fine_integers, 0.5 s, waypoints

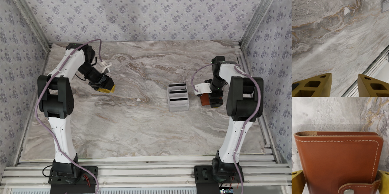R 373 -331 21, 0 -1 -100, 100 6 0, 82. L 351 162 125, -27 -59 -76, -30 -70 65, 28. Camera -166 -7 970, 50 0 -87, 0 -100 -1
37260,-33128,2093,21443,22802,-128,8224,35132,16224,12524,24003,-4918,-1997,2796

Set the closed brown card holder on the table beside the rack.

36906,-33159,1422,21374,23093,-194,7904,35140,16231,12518,24009,-4924,-1995,2774
